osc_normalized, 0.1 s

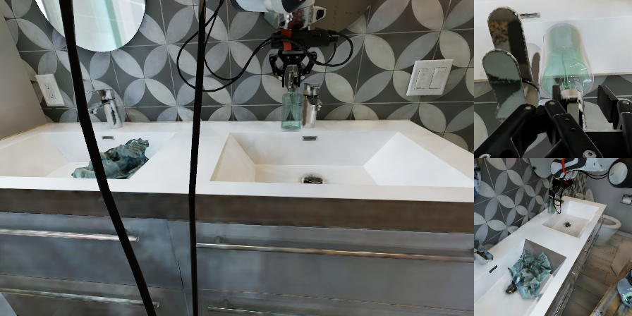R 790 -130 159, 34 7 -94, -21 98 -1, 44. Camera 14 -273 272, 82 37 -44, 39 -92 -4

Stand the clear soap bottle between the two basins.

[0.006, 0.001, -0.016, 0.004, -0.001, 0.002, -0.01]
